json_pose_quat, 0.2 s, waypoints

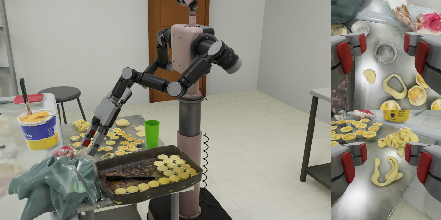R 510 -230 55, 71 57 -41, 62 -78 -3, 85. L 666 296 89, 53 7 -85, 14 -99 1, 84. Base. Camera 814 1849 845, -31 -89 -34, -94 33 0
{"right": {"position": [0.510, -0.230, 0.055], "rotation": [0.190, -0.797, -0.268, -0.507], "gripper": 0.085}, "left": {"position": [0.666, 0.296, 0.089], "rotation": [0.015, -0.959, -0.070, -0.276], "gripper": 0.084}, "base": [0.000, 0.000, 0.000]}

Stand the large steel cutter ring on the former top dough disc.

{"left": {"position": [0.663, 0.294, 0.076], "rotation": [0.015, -0.959, -0.070, -0.274], "gripper": 0.086}}
